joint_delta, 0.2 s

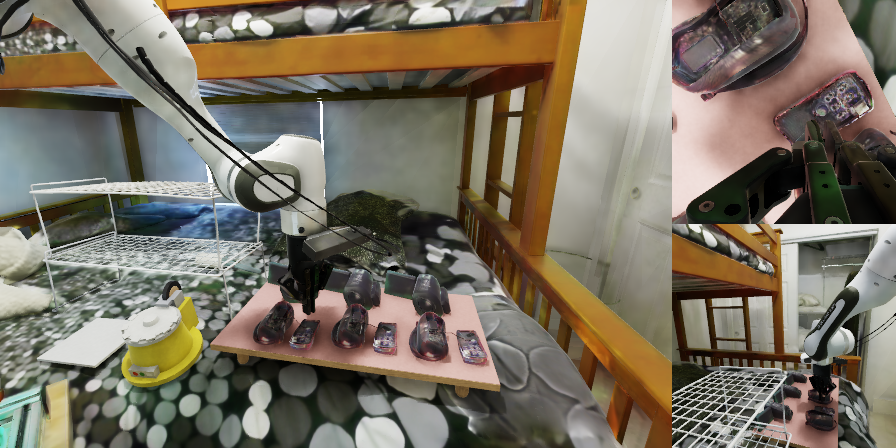R joints 41 18 -34 -129 17 144 -103, 534 57 139, -1 -1 -100, -99 -12 1, 8. Camera 217 -471 509, 57 77 -30, 80 -60 -2

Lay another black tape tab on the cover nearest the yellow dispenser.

R467552538519553535461492
